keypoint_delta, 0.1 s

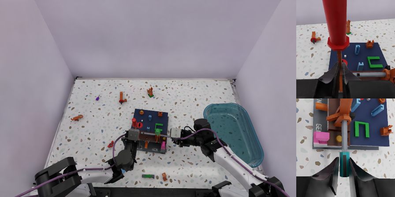R 124 873 357, -79 52 32, 14 -36 92, 17. L -68 823 376, 14 0 99, 99 0 -14, 5. Camera 996, -1 83 56, 100 1 0

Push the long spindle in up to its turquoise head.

R500500500502494515498506485 L501504499497499501507500500
